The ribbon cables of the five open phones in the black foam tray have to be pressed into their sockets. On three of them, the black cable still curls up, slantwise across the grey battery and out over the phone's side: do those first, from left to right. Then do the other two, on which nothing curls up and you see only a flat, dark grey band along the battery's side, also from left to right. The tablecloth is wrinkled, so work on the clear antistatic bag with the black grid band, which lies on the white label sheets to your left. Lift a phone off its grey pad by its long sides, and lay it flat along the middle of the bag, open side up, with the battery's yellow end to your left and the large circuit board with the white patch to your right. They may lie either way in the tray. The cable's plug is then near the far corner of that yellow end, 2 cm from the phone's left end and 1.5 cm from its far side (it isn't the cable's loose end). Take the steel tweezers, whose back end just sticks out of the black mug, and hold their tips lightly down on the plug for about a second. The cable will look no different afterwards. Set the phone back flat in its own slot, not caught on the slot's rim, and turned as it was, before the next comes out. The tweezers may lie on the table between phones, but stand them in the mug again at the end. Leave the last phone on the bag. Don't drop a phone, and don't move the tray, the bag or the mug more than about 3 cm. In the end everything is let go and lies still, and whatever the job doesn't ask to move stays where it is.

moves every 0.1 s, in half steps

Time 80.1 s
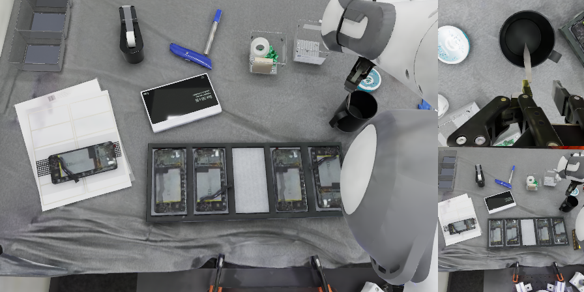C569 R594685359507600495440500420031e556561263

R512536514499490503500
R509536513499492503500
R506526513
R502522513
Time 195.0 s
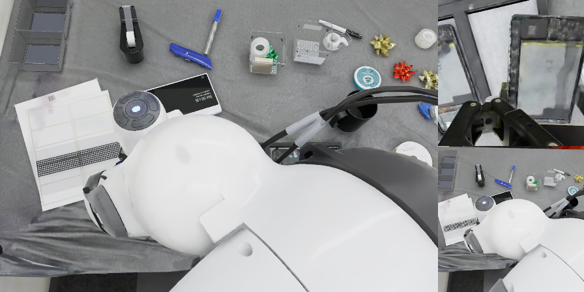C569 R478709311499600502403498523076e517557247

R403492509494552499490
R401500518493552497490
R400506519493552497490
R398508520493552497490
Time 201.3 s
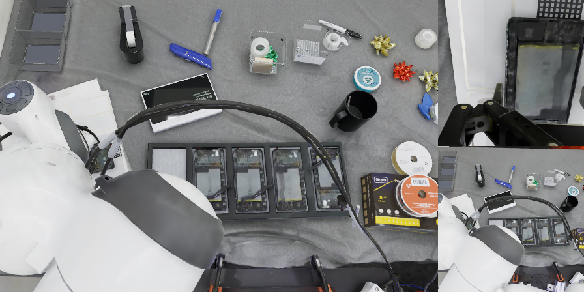C569 R429724320500600500470500595087e486584248

R517406501499466498500
R545398503499456498500
R574404506499452498500
R578432498499462498500
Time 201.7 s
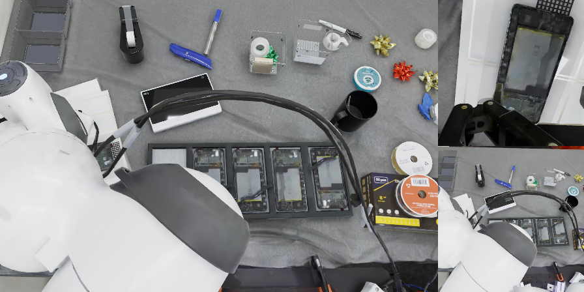C569 R430714323499600501454499589087e490579248

R592452494498462497460
R596462489498460497460
R589468489498462497460
R593464491497460499460
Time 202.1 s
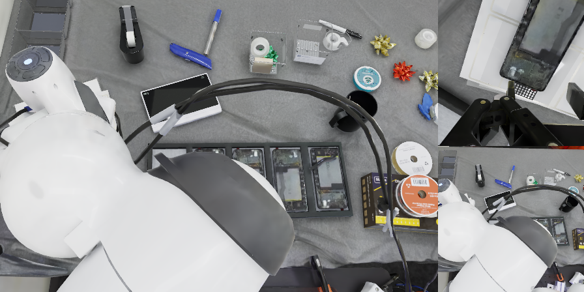C569 R442708326501600500439501579062e497572249

R594460493498458501469
R588460492500460500480
R591458492501458502490
R592458494501456502500
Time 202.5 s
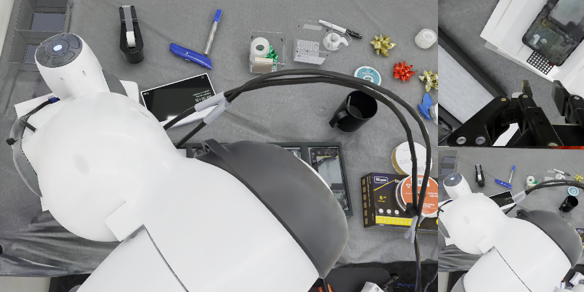C569 R456704329502600498423503564031e504566250

R584464492501460502500
R588464494501458502500
R589464496503456501500
R582466493503460501500
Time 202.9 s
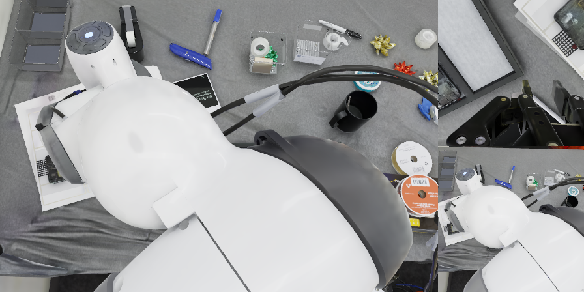C569 R468699331503600498412504547031e511562250

R585464494502460503500
R588462494502456503500
R580466494502460503500
R585466494503458501500
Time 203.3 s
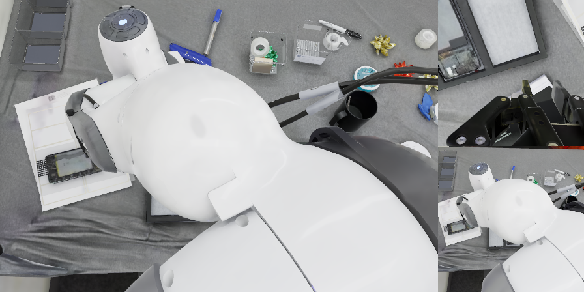C569 R480695334503600498404503529031e518558250

R585464494503456501500
R578468491503460501500
R582468493501458502500
R587468493500456500500
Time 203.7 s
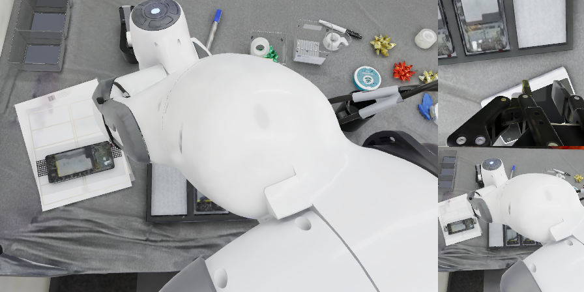C569 R492691337503600499401503510031e524555249

R581470492500460500500
R585472491500458500500
R589472489497456499500
R575476486497462499500
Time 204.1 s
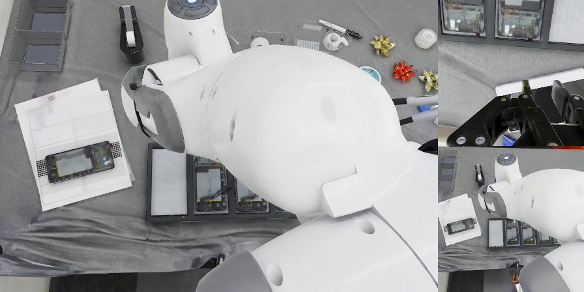C569 R504688339503600499401503490031e530553248

R579478488499460498500
R583480491499458498500
R573484487499462498500
R582486489497462499500
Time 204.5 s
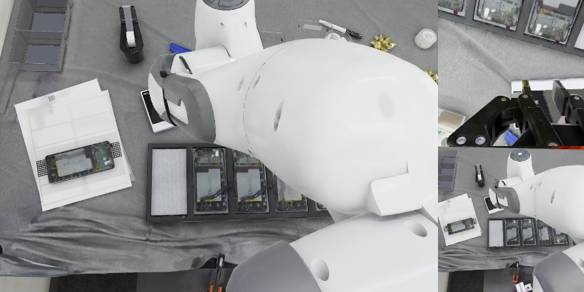C569 R515685342504600499404503472031e534551247

R585488491497458499500
R575490491499464498500
R581492492499462498500
R584494492499458498500
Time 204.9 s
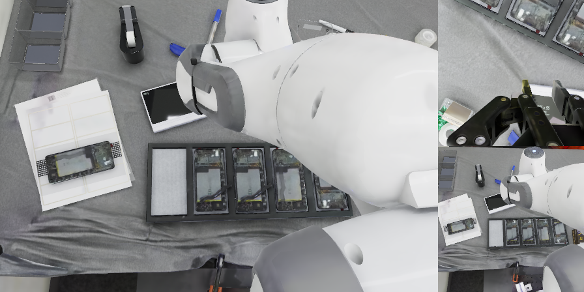C569 R526684344504600499410503457031e537551247

R577496492499460498500
R583496495499460498500
R587496497498456497500
R578496498499460498500
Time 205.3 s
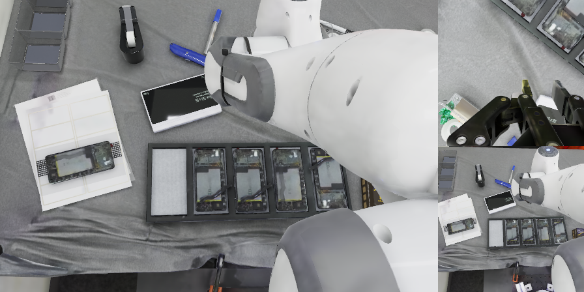C569 R538684345505600499420503440031e540551248

R582496501499458498500
R584496507497456499500
R577496507499460498500
R580498512496460498500
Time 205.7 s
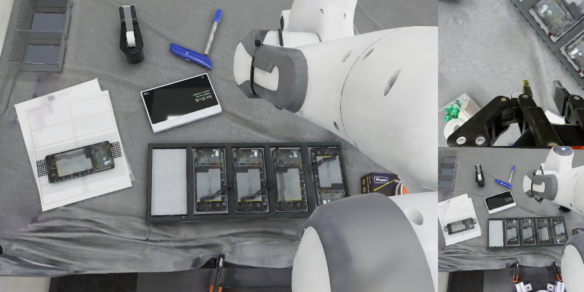C569 R553684347505600499435503424031e544551249

R584502514496458498500
R575506515496460498500
R580508516496460498500
R583508517496458498500
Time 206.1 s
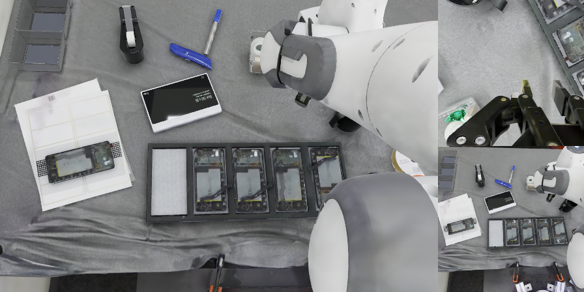C569 R565683349506600499452502413031e547552251

R574506518496462498500
R577506518497460499500
R581506520497458499500
R573506519497460499500
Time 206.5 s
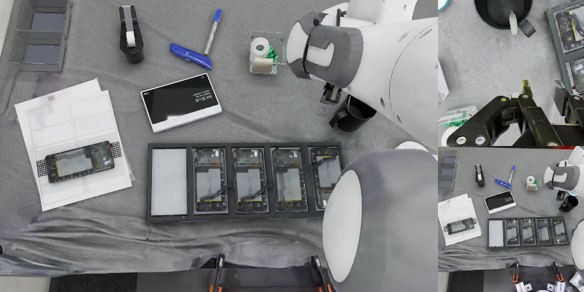C569 R578684351507600499470501405031e550554254

R573508519497460499500
R567510520496462501500
R561512519496464501500
R543510517498472501500
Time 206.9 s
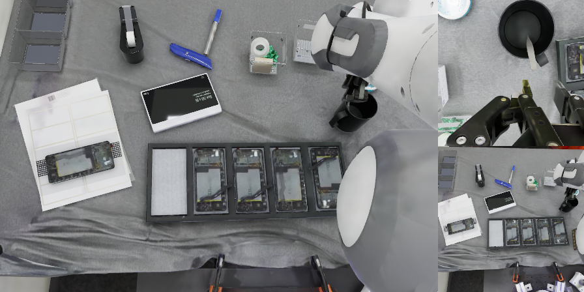C569 R590684353508600499487500401031e554556258

R525522512498482501500
R508530509499488503500
R500536507499492503500
R498534508501494502500
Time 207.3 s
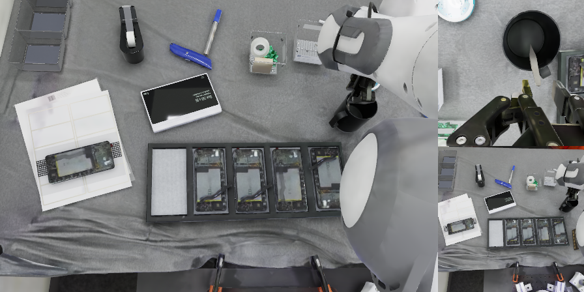C569 R593687353508600498493498400031e555558260

R499530510
R501526512
R502524513506496501500
R502524513506496501500
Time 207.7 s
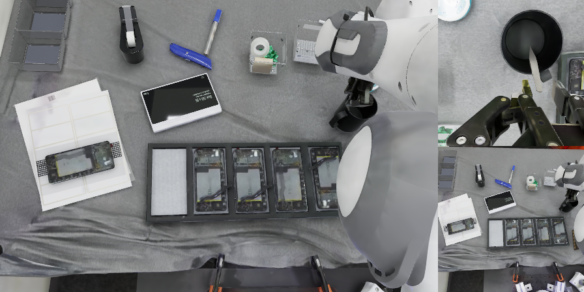C569 R593691353508600496494497400031e555560262

R502522513506496501500
R502516513507498500500
R499512513507498500500
R499508513507498500500
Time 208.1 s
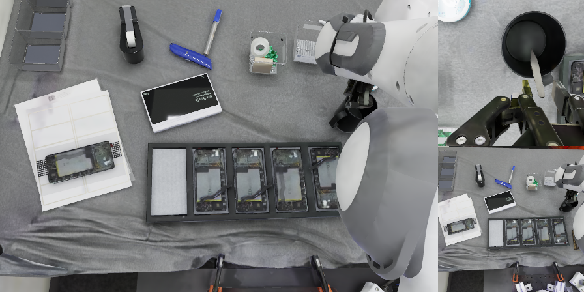C569 R594693353508600496495496400031e556561263

R498506511506498501500
R498504511506498501500
R498504511506498501500
R497504509
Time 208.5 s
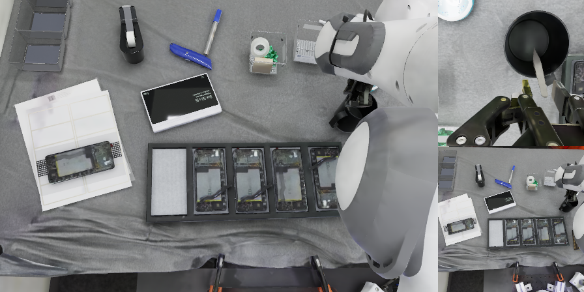C569 R594693354507600497495498400031e556561263

R499504506
hold
hold
hold
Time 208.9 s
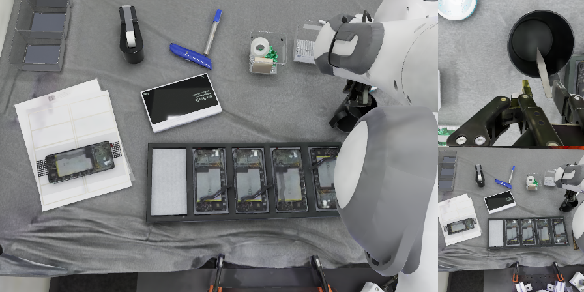C569 R594693355507600499496499400031e556561264

hold
hold
R499500498500500500468
R499500498500500500468
R499500498500500500472
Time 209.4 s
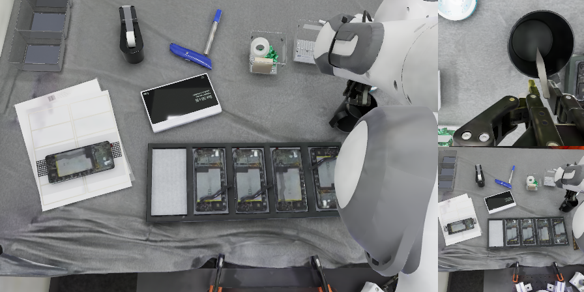C569 R594693355507600499496499400013e556561264

R499500498500500500482
R498500497500500500491
R498500497500500500492
R498500497500500500492
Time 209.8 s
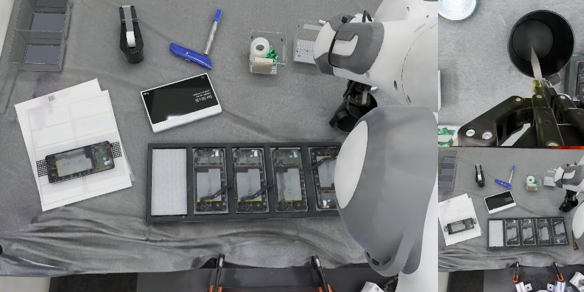C569 R593693355507600499496499400007e556561264

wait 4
R499490498501500502492
R499482498501500504492
R506454498501500509492
R513426498501500512492
R526388495499500510492
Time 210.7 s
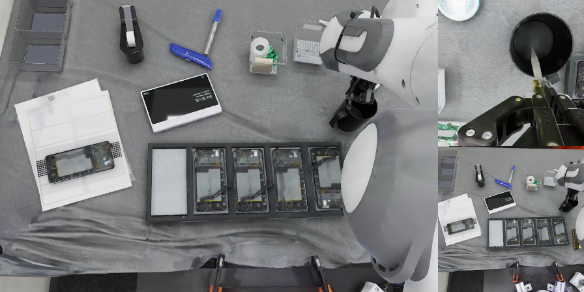C569 R595689355505600500496501400007e557560262

R533360492498500511492
R501374490497500509492
R467400486497500507492
R430436482496500505492
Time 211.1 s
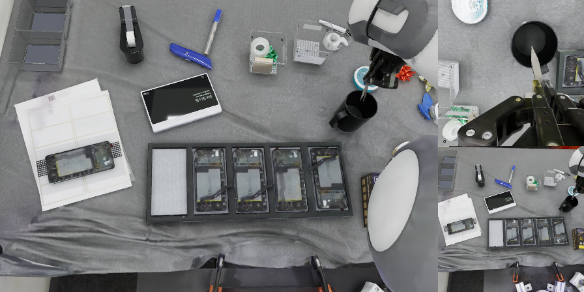C569 R596672355501600502496502400007e557554254

R408460477495500503492
R401474470492504503492
R400478466494504502492
R403478463493506500492
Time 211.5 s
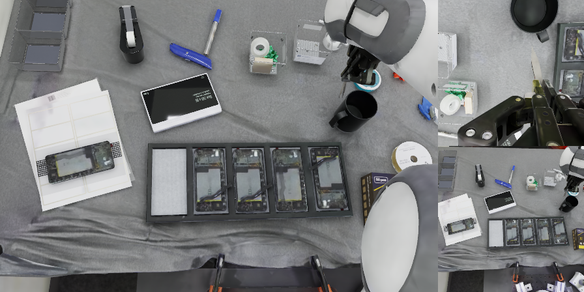C569 R581669354498600502497502400007e554551249

R408478463494506499492
R411482463494506499492
R411486463496506498492
R415490466495506496492
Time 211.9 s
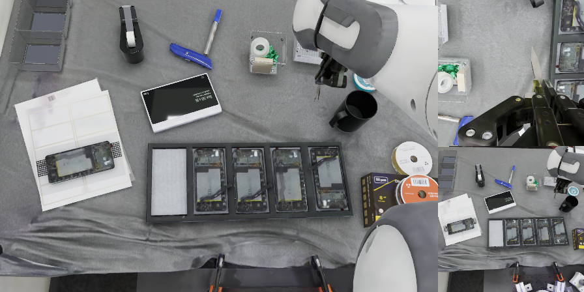C569 R567668351496600501496501400007e552549245

R414494468497506495492
R413496471498506497492
R415496473499506496492
R415496477499506496492
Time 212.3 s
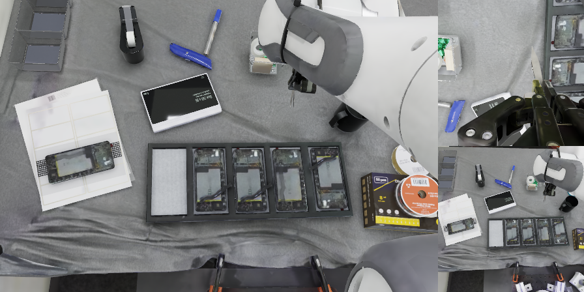C569 R551668347496600499496499400007e549548242

R415496477499506496492
R416496479501504494492
R416496479502504496492
R416496479502506496492
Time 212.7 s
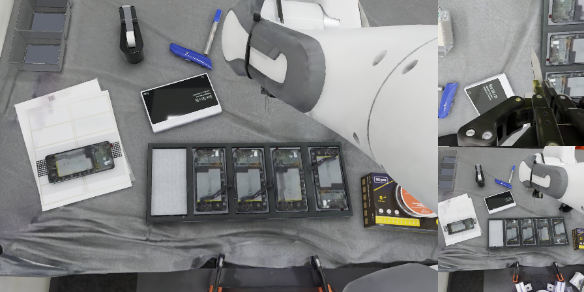C569 R538669345495600499496499400007e547547240

R417496481502506496492
R416496482501506497492
R414496483501506497492
R414498483501506497492
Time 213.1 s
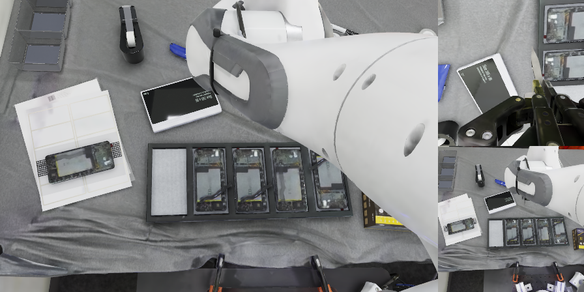C569 R524669342495600499495499400007e544547239

R412498484501506497492
R412500484501506497492
R413500486501506497492
R412504487501506497492
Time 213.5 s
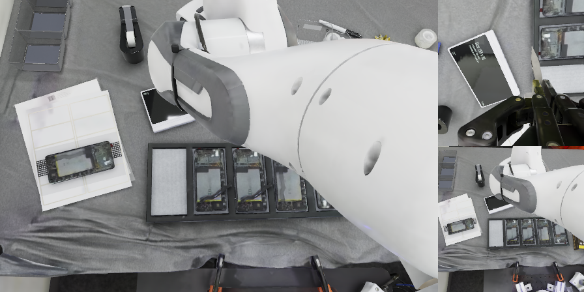C569 R508669338494600499495499400007e541547238

R411508490502506499492
R412512491502506499492
R411516492501506497492
R409518493501508497492
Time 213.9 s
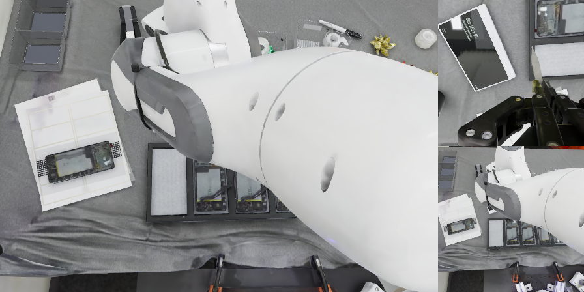C569 R494670335493600500494499400007e538547238

R407518497501508497492
R405518501501506497492
R404518504501506497492
R406520507501506497492
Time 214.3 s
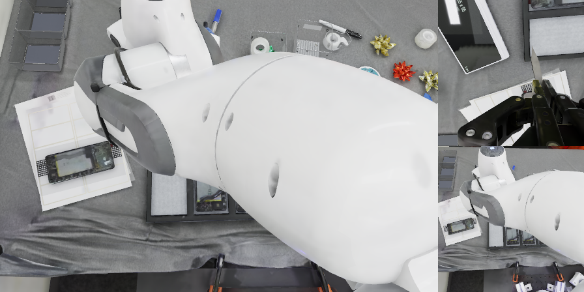C569 R480673331492600500493499400007e535548241

R406522507501506497492
R406524507501506497492
R406524507501504497492
R403524507502504496492
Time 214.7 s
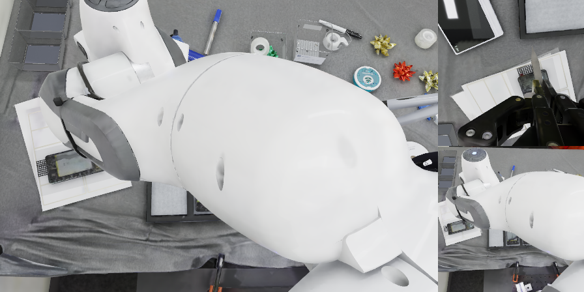C569 R466675329491600499493499400008e530551244

R402524508502504496492
R402526508502506496492
R401526506502506496492
R401526506502506496492
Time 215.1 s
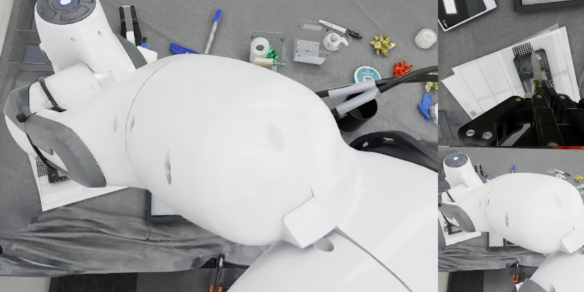C569 R452678326491600499492499400008e525554248

R402526508501506497492
R399526507501506497492
R400528509502506496492
R400528509502504496492
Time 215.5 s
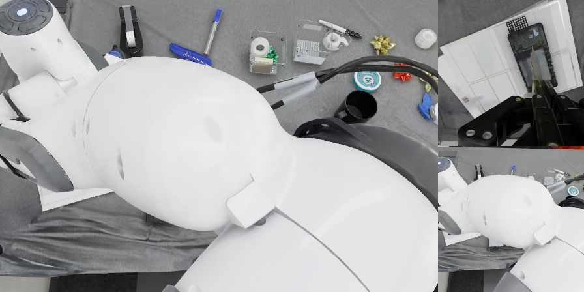C569 R438681324490599499491498400008e519558251

R399528507502504496492
R398528506502504496492
R401528506502506496492
R429522509501506494492
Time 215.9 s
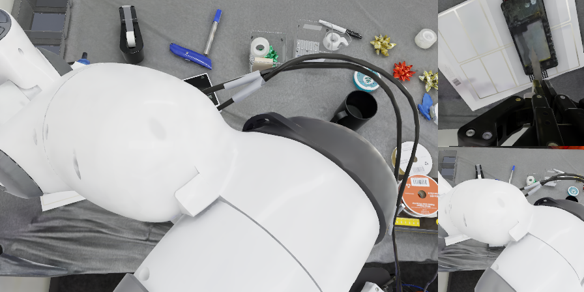C569 R424684322488599500491499400008e513563254

R437526511501506494492
R446526512501504494492
R447526511501504494492
R451526509502504492492
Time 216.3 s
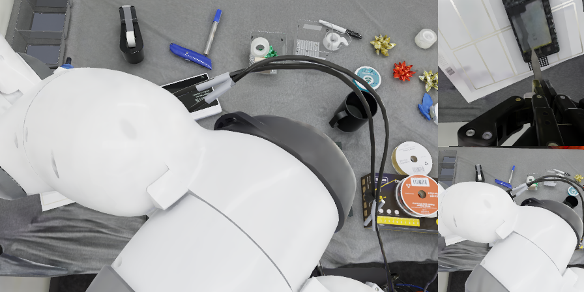C569 R416687321487599500491499400008e508568256

R458524509502504492492
R465520509502504492492
R476516511502504492492
R487516513502504492492
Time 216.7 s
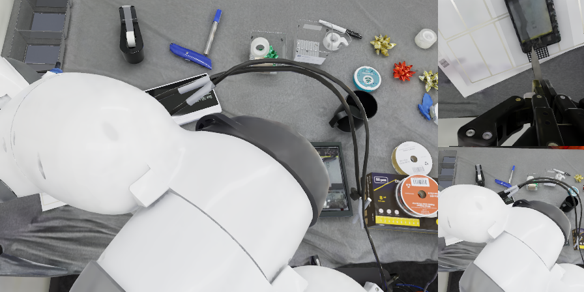C569 R411689321487599500491499400008e505571257

R494520513502504492492
R499522513502504492492
R498526511502504492492
R499524513502504492492
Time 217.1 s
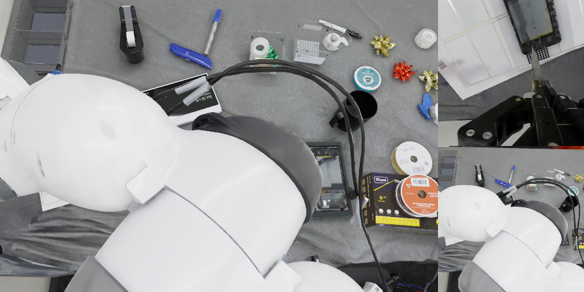C569 R411691320487599499490498400008e504572258

R497518514503504493492
R497512514503504493492
R496508515504504492492
R496506515504504492492
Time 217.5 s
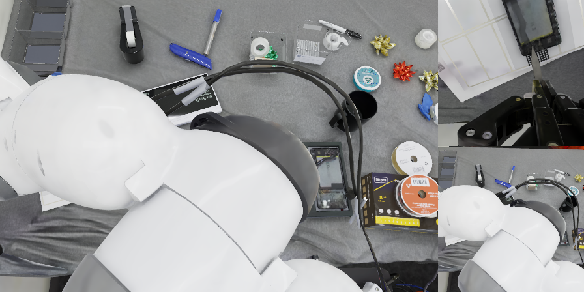C569 R411692320487599499490497401008e504573258

R496508515504504492492
R498508511503502493492
R502506506
R502502503
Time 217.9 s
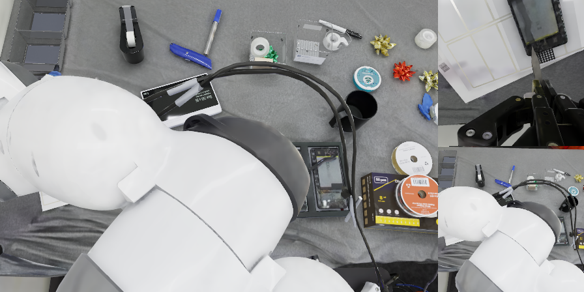C569 R410693322489599501489500401008e503574258

hold
hold
hold
hold
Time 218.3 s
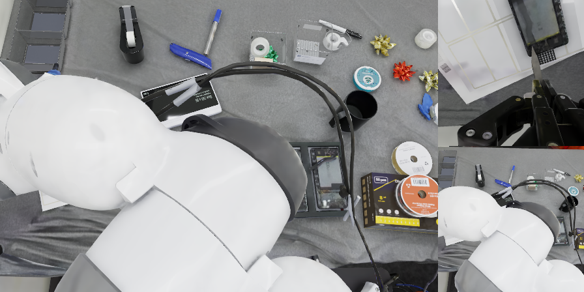C569 R410693323491600501489500401008e502575259

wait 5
R502500496
R502502496
R502508496
R502514496
R502520496
R501522497
R499522498
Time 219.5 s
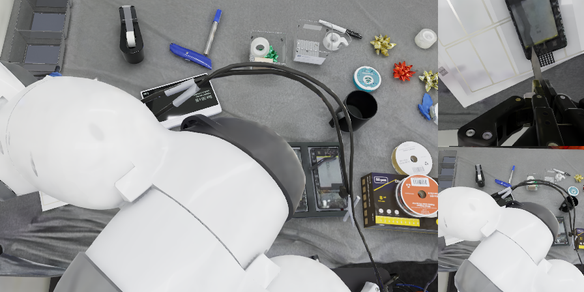C569 R410695322491600500489499401008e502575259

R498520501
R497516502
R495510503
R496506505
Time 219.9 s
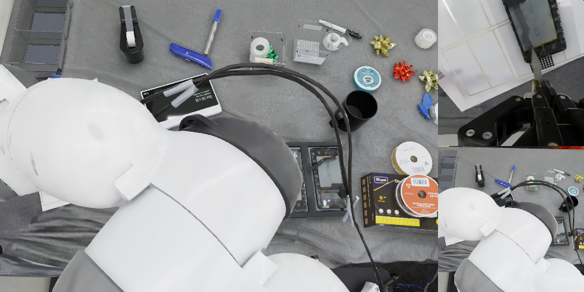C569 R411697321492600499489499401007e502576259

R494506506
R494506506
R496506505
R495506503
R497504502
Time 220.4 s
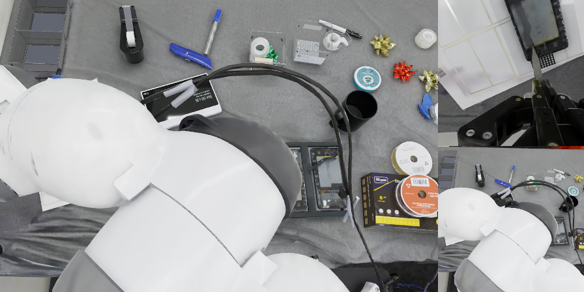C569 R410697322491600500489499401007e502576259

R498504501
R501504502
R501504502
R501504502
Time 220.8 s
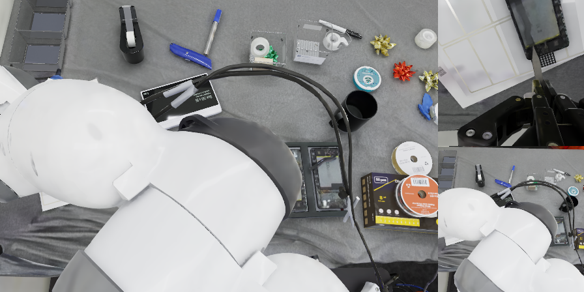C569 R410697322490600501489500401008e502576259

R503504501
R503504501
R503504501
R503504501
R503504501
R503500501
R503498501
R503472501
R504446502
R528430506
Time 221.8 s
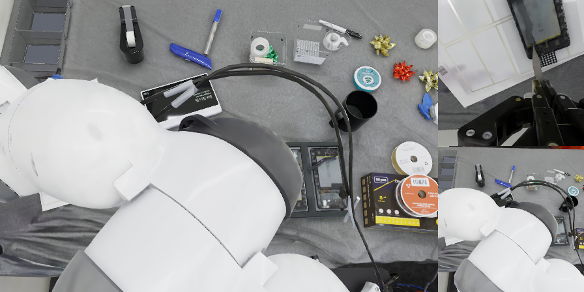C569 R410697322490600501489500401007e502576259

R549418506
R577422504497500495492
R598432499494498494492
R610442496494498494492
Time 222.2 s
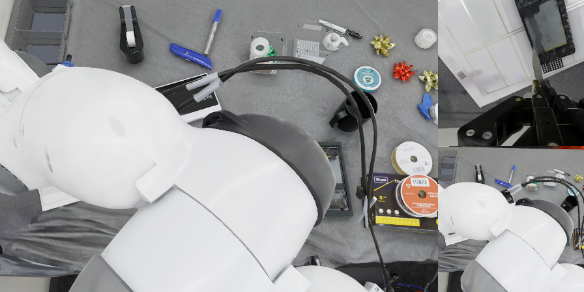C569 R418689327490599504487502401007e507570257

R613450492492496496492
R610452489492496496492
R605452488493496497492
R602450487493496500492
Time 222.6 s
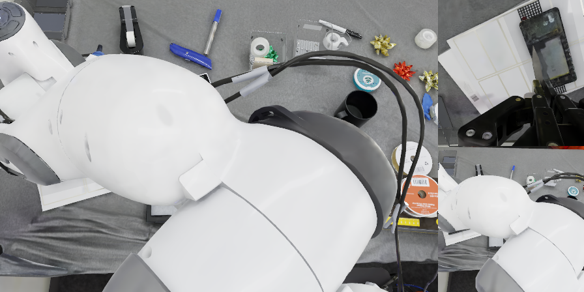C569 R432686330493600503487503401007e513564256

R600450488493496500492
R599450489493496500492
R599450489494496502492
R597452491494496502492
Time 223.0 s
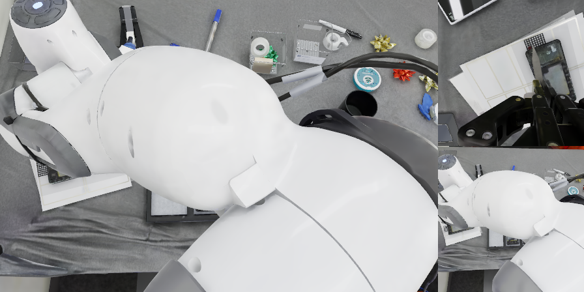C569 R449683332495600503487502401007e521559253

R596452489494496502492
R594452490494496502492
R594452490494496502492
R592454489494496502492
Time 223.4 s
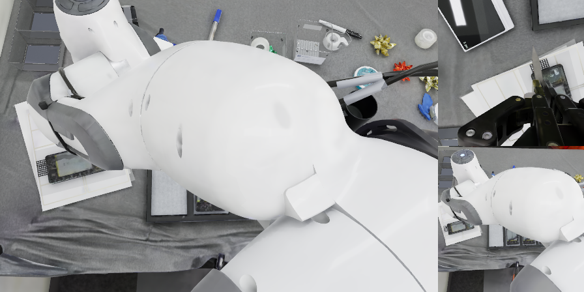C569 R463679335495600503487502401008e527554250

R593454488494496502492
R593454488493496500492
R590454488493496500492
R590454488493496500492
